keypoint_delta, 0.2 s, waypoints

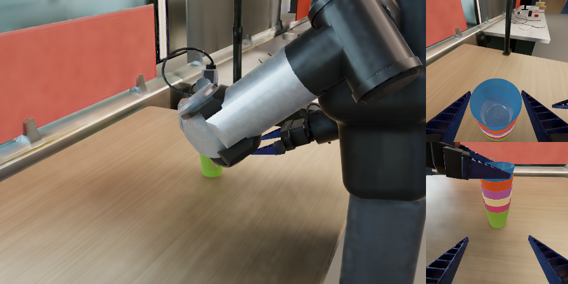R 124 511 1262, -90 33 28, 29 0 96, 103. L -1 437 1306, 5 30 95, 100 0 -5, 89. Camera 618, 0 37 93, 100 0 0

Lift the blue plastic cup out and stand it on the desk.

R500500500 L500500500459499502541500498
